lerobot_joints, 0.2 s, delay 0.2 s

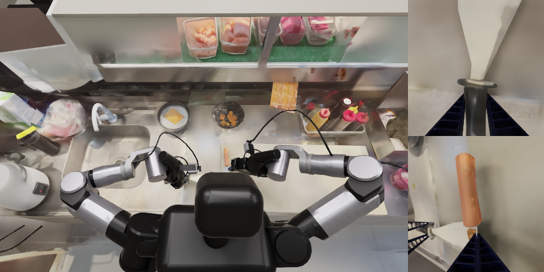R joints 67 -137 -61 -135 -91 18 -13, 306 -80 81, 24 56 -79, -7 -80 -59, 3. L joints -55 77 -52 -136 81 67 102, 271 131 42, 6 -35 -93, -100 -9 -3, 30. Camera -23 19 1084, 45 2 -89, 1 -100 -2
{"right_j1.pos": 66.9, "right_j2.pos": -136.7, "right_j3.pos": -61.5, "right_j4.pos": -134.7, "right_j5.pos": -90.9, "right_j6.pos": 18.3, "right_j7.pos": -13.1, "right_grip.pos": 3, "left_j1.pos": -55.0, "left_j2.pos": 77.4, "left_j3.pos": -52.0, "left_j4.pos": -135.8, "left_j5.pos": 80.7, "left_j6.pos": 67.2, "left_j7.pos": 102.2, "left_grip.pos": 29}

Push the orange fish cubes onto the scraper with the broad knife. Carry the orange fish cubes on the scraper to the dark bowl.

{"right_j1.pos": 66.4, "right_j2.pos": -138.2, "right_j3.pos": -61.8, "right_j4.pos": -134.7, "right_j5.pos": -87.8, "right_j6.pos": 18.1, "right_j7.pos": -8.8, "right_grip.pos": 0, "left_j1.pos": -55.1, "left_j2.pos": 77.4, "left_j3.pos": -52.0, "left_j4.pos": -135.8, "left_j5.pos": 80.7, "left_j6.pos": 67.2, "left_j7.pos": 102.1, "left_grip.pos": 0}
